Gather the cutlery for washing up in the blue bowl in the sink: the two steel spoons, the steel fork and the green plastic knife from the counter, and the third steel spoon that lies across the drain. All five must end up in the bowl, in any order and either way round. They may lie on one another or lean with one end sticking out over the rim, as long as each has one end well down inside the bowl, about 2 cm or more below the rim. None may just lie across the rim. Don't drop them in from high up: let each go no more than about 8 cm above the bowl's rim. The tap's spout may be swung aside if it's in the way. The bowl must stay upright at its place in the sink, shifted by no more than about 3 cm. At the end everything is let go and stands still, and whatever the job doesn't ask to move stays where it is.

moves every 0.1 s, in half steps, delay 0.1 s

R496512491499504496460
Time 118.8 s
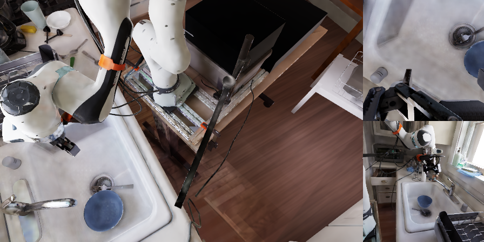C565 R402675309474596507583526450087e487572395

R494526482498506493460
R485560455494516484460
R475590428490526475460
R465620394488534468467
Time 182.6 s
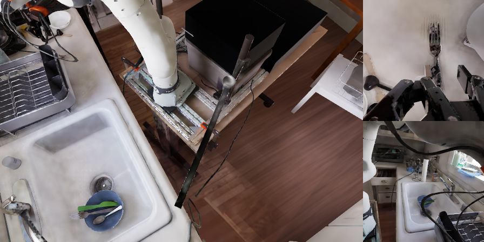C565 R340704454502600493474494404041e434589403

R469596492500490506500
R470568494500492508500
R471540499498494510500
R471522501498494510500
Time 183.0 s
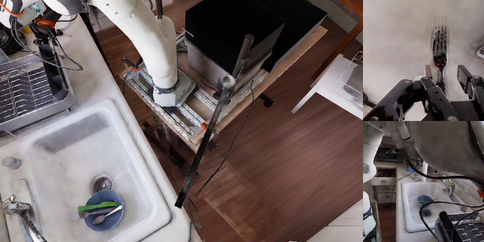C565 R341718453505600494476496403041e428595403

R470514503498494510500
R470514503498494510500
R471512501498496510500
R469514500498496510500
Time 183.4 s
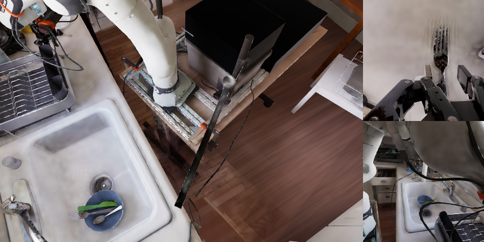C565 R340718453505600494476495403041e427595403

R475512502500496508500
R481512503
R487508503
R491504502
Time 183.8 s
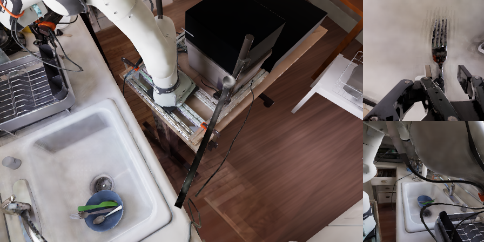C565 R338720453501600493478494403041e427596404

R495500503
R497498503
hold
hold
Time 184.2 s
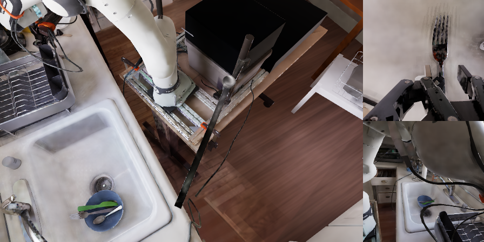C565 R337720453500600494479494402041e426597404

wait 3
R505514495499504498500
R510526494499508498500
R510538494500508498500
R508546494500506498500
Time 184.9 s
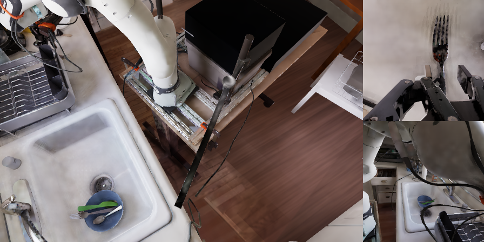C565 R337722453501600493478493403041e425597404

R505542495
R503536495
R503524497
R502516499
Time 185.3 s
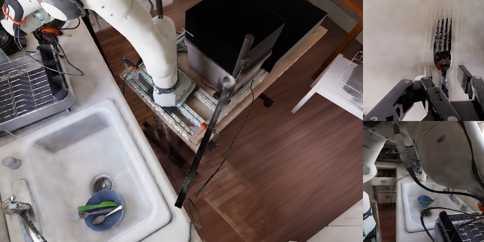C565 R338728453502600493477494403041e423600404

R502510499
R502508499
R500508498
R500508498
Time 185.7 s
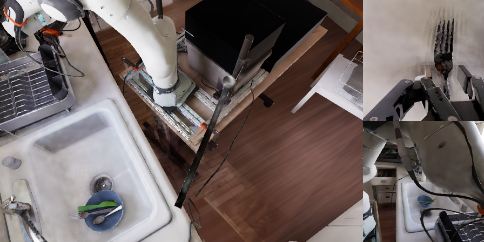C565 R338729453502600493476494403041e422601404

R502508499
R502508499
R502508499
R502508499
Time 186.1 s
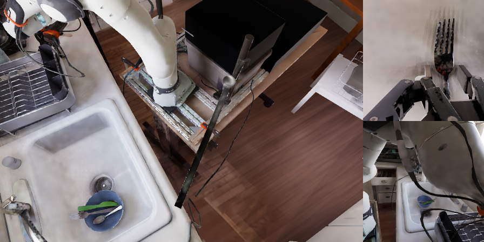C565 R338730453502600493476494403041e422601404

R502508499
R502508499
R502508499
R502508499
R505508497
R505508497
R507508498
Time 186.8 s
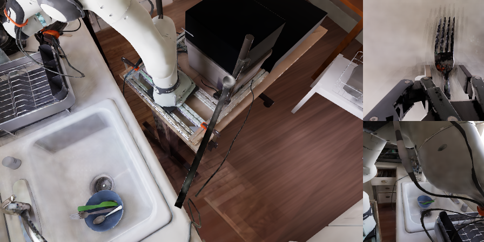C565 R337730453501600493476494403041e422601404

R507508498
R507508498500502500493
R507508498500502500493
R507508496500502500490
R508508494500500500494
R508508492500500500490
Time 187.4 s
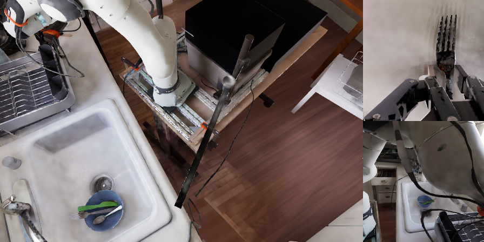C565 R337730453500600494475494403030e422601404

R508508492499500498494
R511508490
R511508490
R511508490
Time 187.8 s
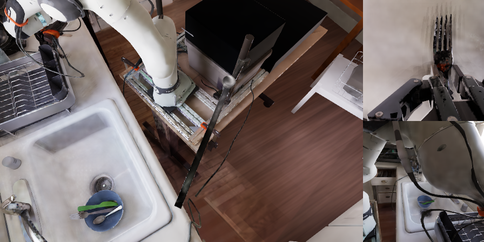C565 R337730454500600494475494403024e422601404

R511508490
R511508490
R511508490
R511508490
R511508490
R511508490499500498477
R511508490499500498477
R511508490499500498477
R511508490
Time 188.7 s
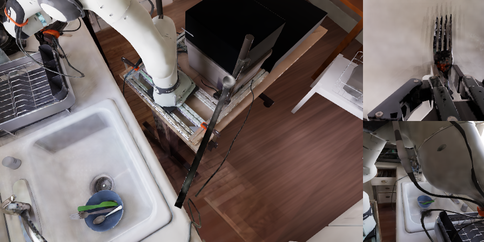C565 R337730454500600494475494403024e422601404

R511508490
R511508490
R511508490
R511508490
R511508490
R511508490
R511508490
R511508490
R511508490
R511508490
R511508490
R511508490
R511508490
R511502490
R511496490
R509494488
R509492488496500499490
R508490484490498499490
R509488480483494502490
R508488475477490502490
R509486471470486503490
R510480469469482500490
R508476469469478500490
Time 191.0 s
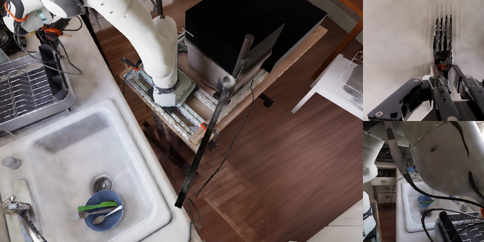C565 R337730453497599486479485403024e423601408

R509468471473478499490
R510458476475480500490
R514442487482484499490
R520430495484488500490
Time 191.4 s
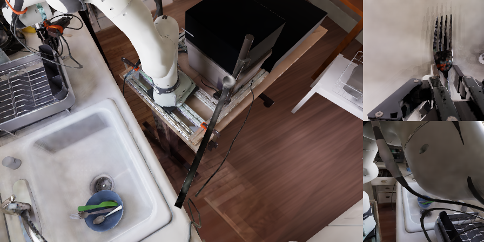C565 R338729449499596474488474404024e424600411

R523424500489492501490
R526424503492494500490
R523438498494496500490
R522452495494496499490
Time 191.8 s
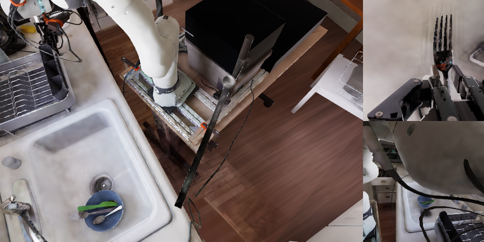C565 R340723451498595470491470405024e426599413

R522466493497496497490
R521472491497496497490
R521474491
R520474493
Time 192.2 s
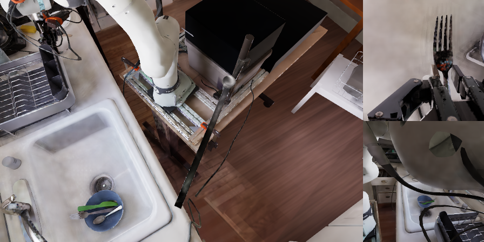C565 R340721451498595469491469405024e427598413

R518474494
R515478500
R512488503
R509496504
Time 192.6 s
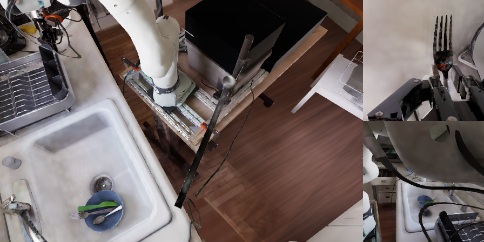C565 R341718449499594467492467406024e429596413

R503504503
R500506502
R498506501
R496504501
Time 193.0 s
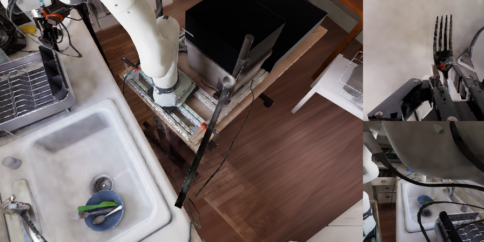C565 R343717449500595467492468406024e430595413

R496504501
R496504501
R496504501
R495504503
R495504503
R497504503
R497504503
R495504503
R495504503
R495502503
R493500502
